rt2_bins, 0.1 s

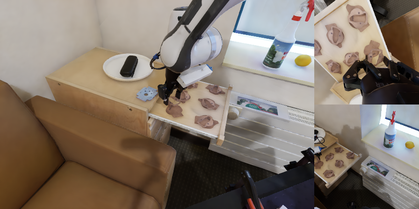R 553 216 17, -2 1 -100, -39 92 2, 62. Camera 45 432 492, 70 -21 -68, -24 -97 5

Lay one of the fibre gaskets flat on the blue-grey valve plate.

0 137 138 136 129 128 156 127
